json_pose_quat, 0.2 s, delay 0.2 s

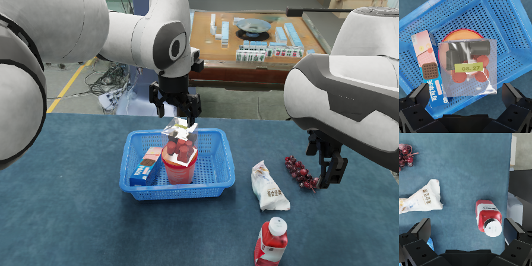R 339 -247 313, 2 -2 -100, -100 -2 -2, 85. L 531 79 276, 0 0 -100, -41 -91 0, 85. Camera -86 -12 771, 75 3 -66, 5 -100 2
{"right": {"position": [0.339, -0.247, 0.313], "rotation": [0.001, -0.713, 0.701, -0.016], "gripper": 0.085}, "left": {"position": [0.531, 0.079, 0.276], "rotation": [0.002, 0.978, -0.210, 0.000], "gripper": 0.085}}

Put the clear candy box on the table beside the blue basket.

{"left": {"position": [0.542, 0.070, 0.274], "rotation": [-0.001, 0.983, -0.183, -0.002]}}
